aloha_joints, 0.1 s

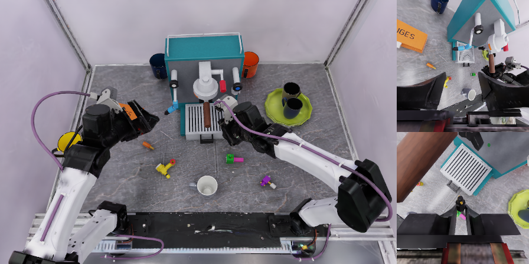R joints 39 79 54 -17 1 -2, 289 -66 143, 58 47 -66, 65 -76 3, 20. L joints -12 48 51 -31 9 -35, 266 200 254, 81 -34 -47, -1 -82 58, 84. Camera -162 11 952, 49 3 -87, 1 -100 -2
[-0.209, 0.840, 0.893, -0.540, 0.158, -0.616, 1.00, 0.686, 1.380, 0.941, -0.293, 0.021, -0.041, 0.24]

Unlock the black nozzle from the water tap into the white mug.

[-0.209, 0.840, 0.893, -0.540, 0.158, -0.616, 1.00, 0.735, 1.382, 1.110, -0.636, -0.021, -0.062, 0.00]
